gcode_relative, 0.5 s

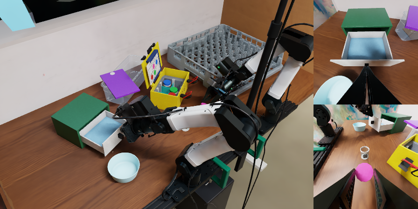R 210 -52 89, 8 90 -43, 100 -8 0, 37. L 287 342 122, 75 25 -62, 31 -95 -1, 0. Camera -356 698 881, 58 -48 -66, -63 -77 0

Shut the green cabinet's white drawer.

T1 G91 G1 X4.3 Y39.7 Z10.4 A-11.5 B4.3 C-2.7 S0.0
T2 G91 G1 X30.6 Y9.1 Z-10.6 A-0.4 B-0.5 C-0.2 S0.0
